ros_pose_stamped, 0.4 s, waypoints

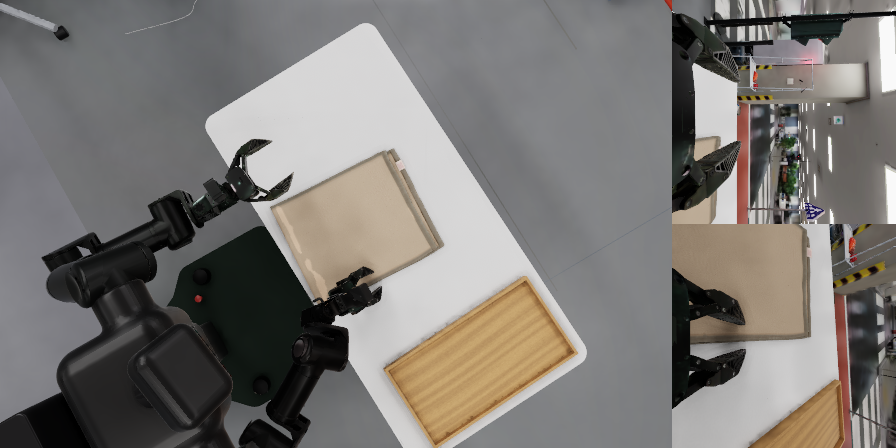R 455 -74 23, 71 -4 -71, -6 -100 0, 43. L 418 325 226, 100 7 5, 7 -100 0, 94. Camera 387 32 1440, 4 6 -100, 87 -50 0
right_pose: {position: {x: 0.4554, y: -0.0743, z: 0.0232}, orientation: {x: 0.923, y: -0.029, z: 0.383, w: 0.011}}
right_gripper: {position: 0.0432}
left_pose: {position: {x: 0.4177, y: 0.3245, z: 0.2255}, orientation: {x: -0.689, y: -0.026, z: -0.724, w: 0.025}}
left_gripper: {position: 0.0942}

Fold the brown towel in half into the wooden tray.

right_pose: {position: {x: 0.4551, y: -0.0742, z: 0.0116}, orientation: {x: 0.923, y: -0.026, z: 0.384, w: 0.009}}
right_gripper: {position: 0.0423}
